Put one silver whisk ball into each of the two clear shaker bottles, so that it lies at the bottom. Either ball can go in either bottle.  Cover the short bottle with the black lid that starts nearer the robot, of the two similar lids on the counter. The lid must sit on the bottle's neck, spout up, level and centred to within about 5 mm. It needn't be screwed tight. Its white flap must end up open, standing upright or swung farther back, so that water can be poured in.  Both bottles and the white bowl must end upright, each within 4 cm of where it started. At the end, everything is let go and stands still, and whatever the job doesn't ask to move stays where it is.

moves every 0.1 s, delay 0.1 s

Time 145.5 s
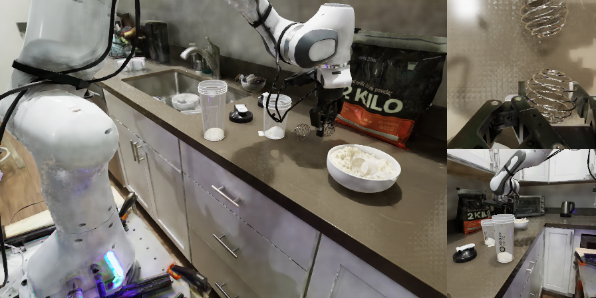C531 R575591440511599508576487564052e468483386

R448433521498500505490
R453438528497500504490
R461451533497500503490
R468463536497500503490
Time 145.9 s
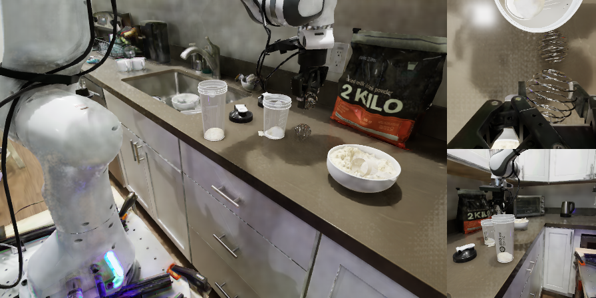C531 R559572446505600505576493564052e459476380

R475473536497500502490
R484482529
R487492526498500501490
R489499524
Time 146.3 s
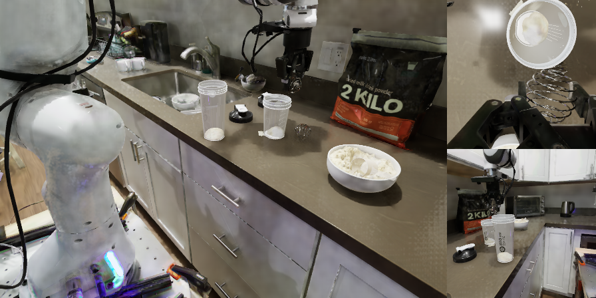C531 R551566453502600502577497564052e456474379

R490503522
R492504522499499500490
R494504520
R496503518
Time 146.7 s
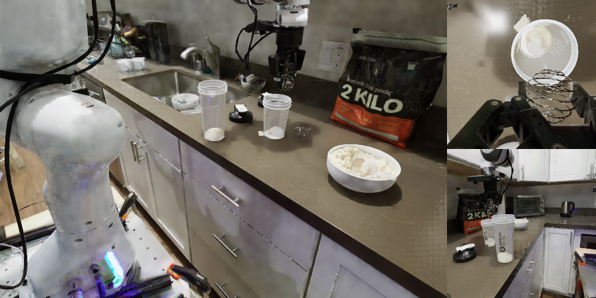C531 R546567458500600501577499564052e456475381

R498502517499500500490
R499501516
R499501516
R499502517
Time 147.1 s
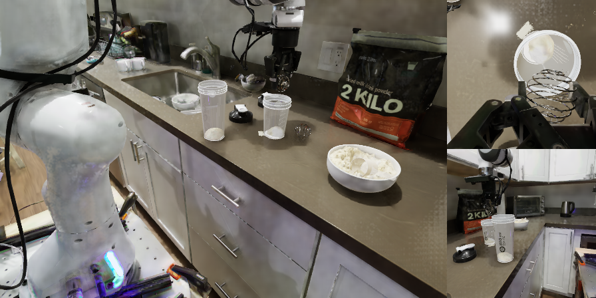C531 R544567460499600500577501564052e456475382

R500501515
R502501513
R504500512
R504499511
